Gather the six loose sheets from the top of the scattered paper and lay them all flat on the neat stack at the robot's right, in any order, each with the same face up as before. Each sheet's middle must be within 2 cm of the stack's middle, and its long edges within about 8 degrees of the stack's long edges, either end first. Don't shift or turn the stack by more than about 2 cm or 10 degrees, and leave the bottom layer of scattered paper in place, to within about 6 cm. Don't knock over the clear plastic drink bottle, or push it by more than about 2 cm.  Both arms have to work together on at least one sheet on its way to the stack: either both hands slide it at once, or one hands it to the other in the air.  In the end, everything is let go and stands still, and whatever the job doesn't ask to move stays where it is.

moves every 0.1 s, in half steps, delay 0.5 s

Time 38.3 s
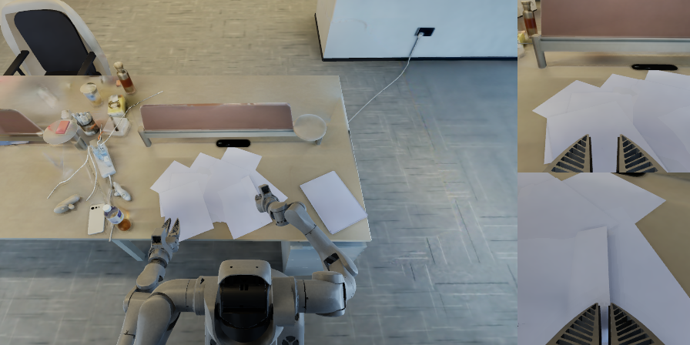C558 R502837429473574562592500540008e571787315 L410798379499547588600500501026e400738221

hold
hold
hold
hold
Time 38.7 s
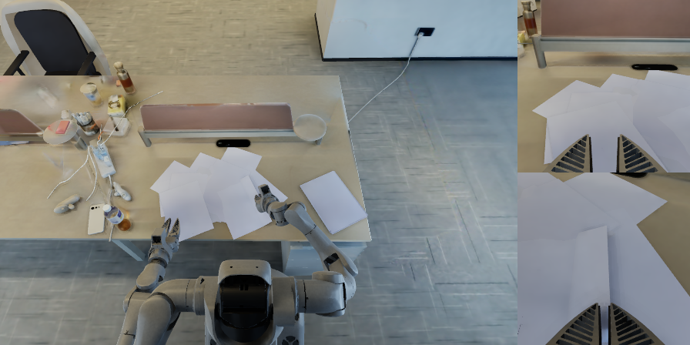C558 R501836428473574562591500540008e571787316 L410798379499547588600500501026e400738221

hold
R532482501
R564464500
R580460496
R580466488e578464499
R589472489e593454494
R605468501499498497493
R613478500
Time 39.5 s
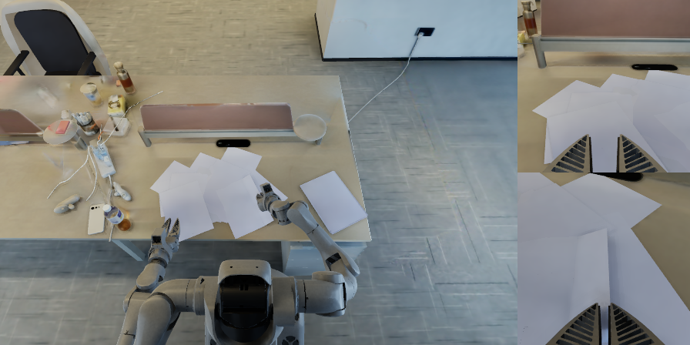C558 R508831430473573562592500540008e576785316 L410798379499547588600500501026e400738221

R616492492
R626504491
R630510491e582428443
R637516491498498499493e572426441
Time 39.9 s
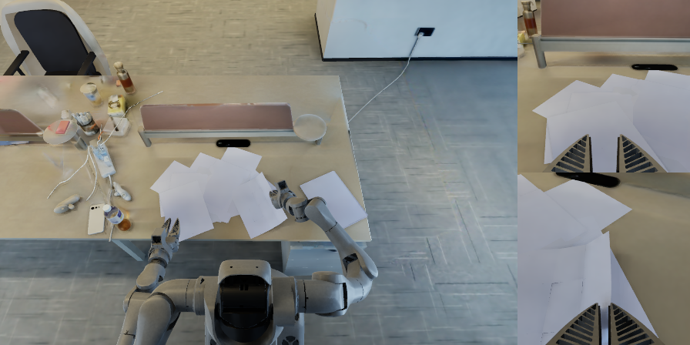C558 R522825428472574562591500541008e589779314 L410798379499547588600500501026e400738221

R642516491
R640524486
R636524485
R638522486e511484467
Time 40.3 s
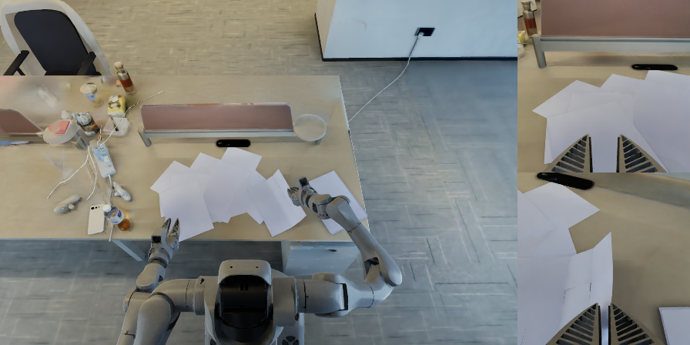C558 R544820428471573561591501542008e604768308 L410798379499547588600500501026e400738221

R638522486497498498493e501504475
R622538486
R616536499
R605536516
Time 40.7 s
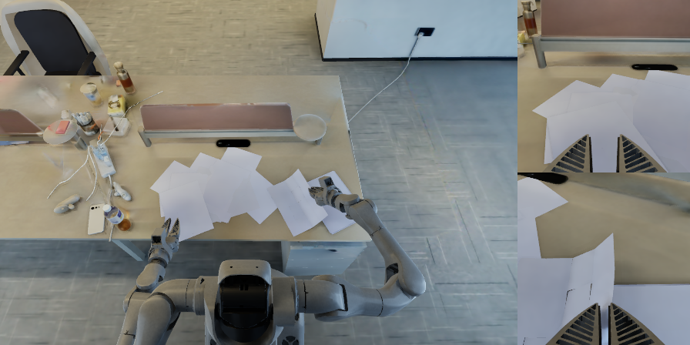C558 R570820429470573562590501543008e615755298 L410798379499547588600500501026e400738221

R596532531e479536541
R583528544e469546554
R564534544
R550522538
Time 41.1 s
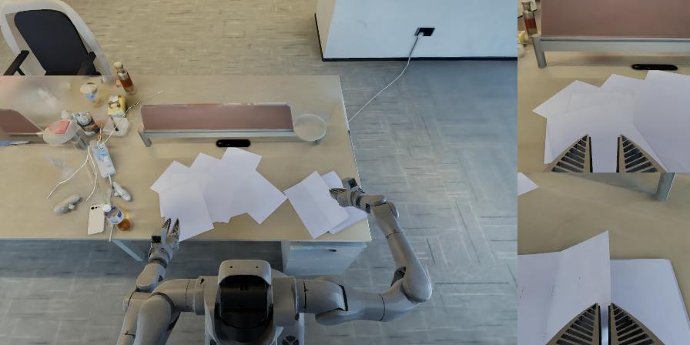C558 R595824427470574560590501544008e616753295 L410798379499547588600500501026e400738221

R538508533
R517504518
R505500508
R498504499500498500520
